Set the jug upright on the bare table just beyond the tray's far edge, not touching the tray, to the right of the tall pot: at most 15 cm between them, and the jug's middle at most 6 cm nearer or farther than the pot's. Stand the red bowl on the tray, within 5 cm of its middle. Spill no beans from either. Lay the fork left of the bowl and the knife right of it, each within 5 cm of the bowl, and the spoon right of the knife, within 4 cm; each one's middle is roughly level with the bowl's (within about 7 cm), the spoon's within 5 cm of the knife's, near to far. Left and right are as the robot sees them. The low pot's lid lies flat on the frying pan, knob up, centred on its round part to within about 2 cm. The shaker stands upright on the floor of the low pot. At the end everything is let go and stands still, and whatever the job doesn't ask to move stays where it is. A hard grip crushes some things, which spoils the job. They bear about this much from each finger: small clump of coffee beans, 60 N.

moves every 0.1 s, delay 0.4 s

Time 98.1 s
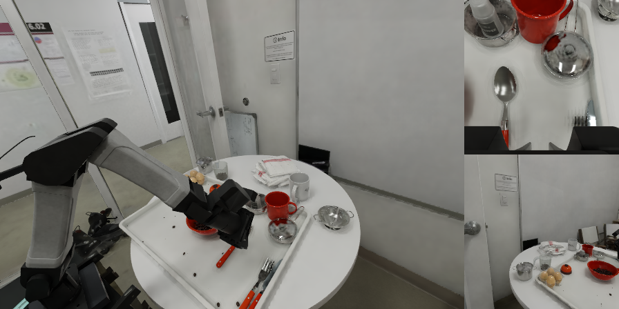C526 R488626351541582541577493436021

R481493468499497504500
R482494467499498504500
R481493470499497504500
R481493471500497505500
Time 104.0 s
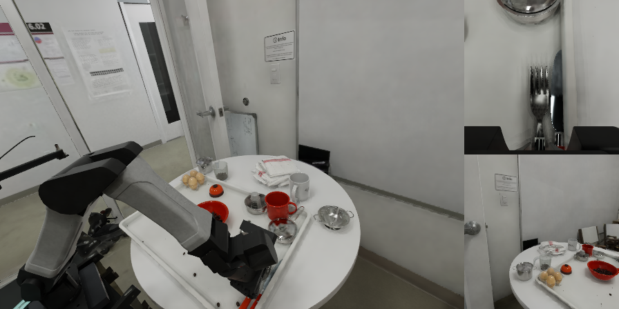C526 R493640330532587538579498439021

hold
hold
R499500500500500501479
R499500500500500501479
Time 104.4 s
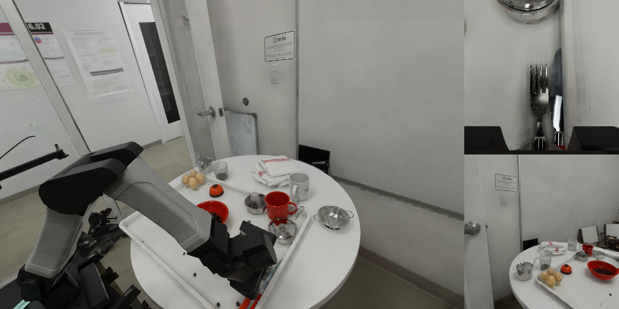C526 R492640330532587538579498438021

R499500500500499500490
R499500500500499500491
R499500500500499500491
R502495500500499499491
R505489500500499498491
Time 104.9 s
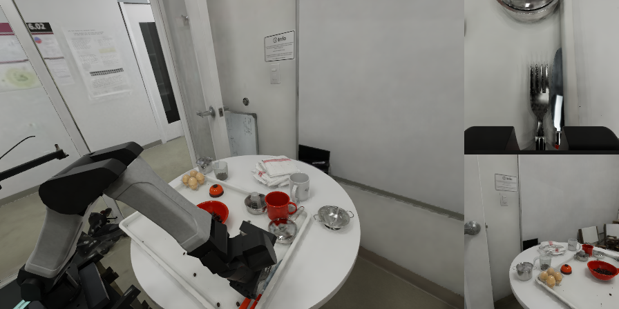C526 R492640330532587538578498438010

R509481500500499495491
R512474500500499493491
R517463500500499491491
R521452500500499488491
R520455500500499489491
R515464500500499491491
R510475500500499494491
R507481500500499496491
R507482500500499496491
R507482500500499496491
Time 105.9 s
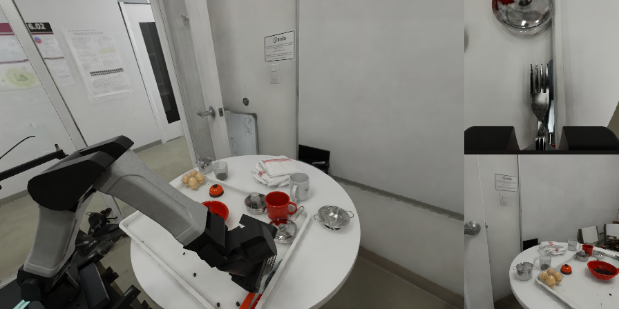C526 R496633330538584538578493438010

R507482500500499496491
R506485500500500496491
R504491500
R501498500
R499502500
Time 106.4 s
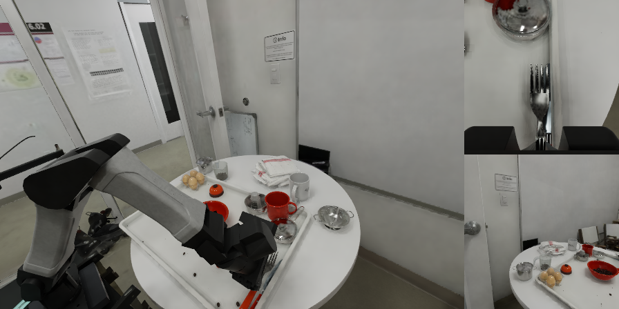C526 R497631330539584538578492438010

R499503500
R499503500
R499503500
R499503500
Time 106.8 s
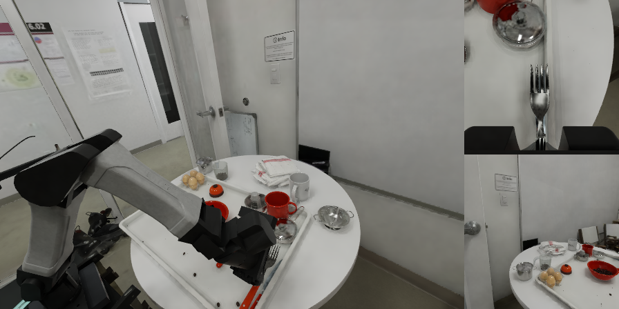C526 R498628330541583538578490438010

R499503500
R499503500
R499502500
R499502500
R499502500
R499502500
R499502500
R499502500
R499502500
R499502500
R489497510
R480491520499500500491
R478488523
R483477529499500496491
R488471529499501493491
R486471529499503493491
R492477521499503494491
R491481522499503494491
